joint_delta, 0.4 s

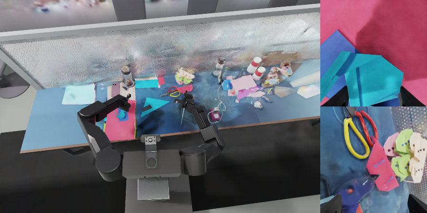R joints -29 33 24 -90 15 39 32, 561 -246 123, 81 15 -56, 58 -24 78, 68. L joints 75 -33 -107 66 90 5 -61, 523 243 34, 1 1 -100, -50 -86 -1, 53. Camera -165 -48 1314, 48 0 -88, -4 -100 -2

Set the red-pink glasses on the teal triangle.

R401453599600609546547501 L484501511486498493501499
